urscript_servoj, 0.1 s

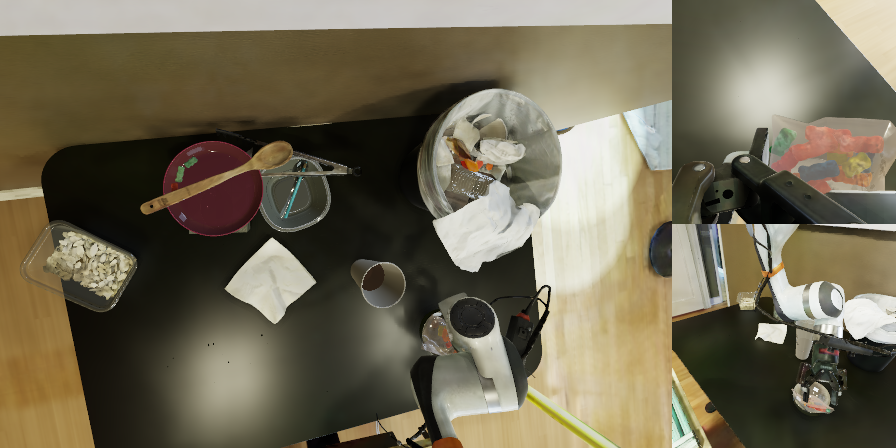R joints -16 36 -13 -116 -42 124 -58, 373 -370 107, -55 -46 -70, -79 55 26, 88. Camera 761 100 821, -6 -20 -98, -7 -98 21
servoj([-0.2799, 0.6360, -0.2312, -2.0163, -0.7263, 2.1589, -1.0060])
rq_move(0)

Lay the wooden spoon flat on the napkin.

servoj([-0.2653, 0.5752, -0.2058, -1.9584, -0.6259, 2.0204, -1.0427])
